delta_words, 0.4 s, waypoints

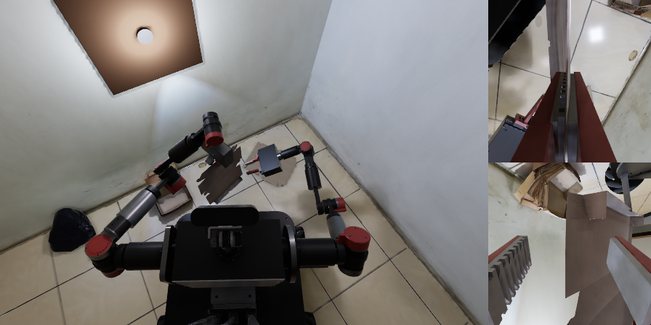R 19 1128 580, -89 42 -16, 11 -13 -98, 49. L -108 944 510, 0 100 -1, -73 1 68, 1. Camera 1490, 0 88 48, 100 0 0

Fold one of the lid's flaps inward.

R left 26 down 4 near 4 tipaway 0 open 1 L right 0 tipaway 0 close 1
